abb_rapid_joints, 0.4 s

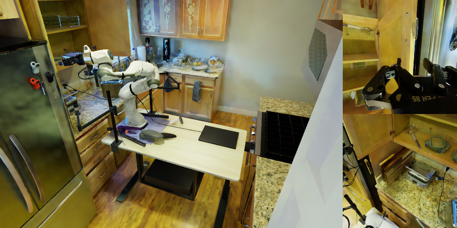R joints 10 -66 43 -131 1 154 38, 194 457 689, 90 42 -14, -43 90 0, 54. Camera -1023 1468 1090, 32 -80 -50, -93 -38 0
MoveAbsJ [9.6,-65.9,43.0,-131.4,0.5,153.6,37.6], vmax, fine, tool0;
g_MoveTo 54.3;

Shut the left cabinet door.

MoveAbsJ [5.5,-61.0,43.5,-130.5,0.4,159.0,36.4], vmax, fine, tool0;
g_MoveTo 55.1;
